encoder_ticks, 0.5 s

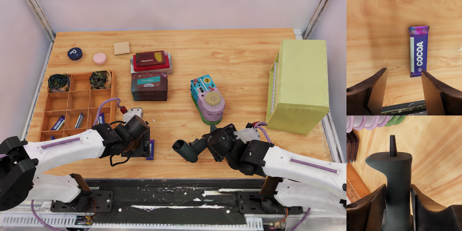R joints 58 56 26 -25 31 107, 187 -114 83, 70 16 -70, -58 -44 -68, 35. L joints -50 73 34 -27 -12 -47, 168 118 35, 42 -18 -89, -4 -98 18, 49. Camera -187 -27 936, 48 3 -88, 1 -100 -3
2713,2681,2345,1769,2405,3269,35,1480,2873,2439,1742,1911,1514,49

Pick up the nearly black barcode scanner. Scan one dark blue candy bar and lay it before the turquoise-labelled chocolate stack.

2713,2681,2345,1766,2405,3271,0,1363,2996,2586,1620,1723,1392,49
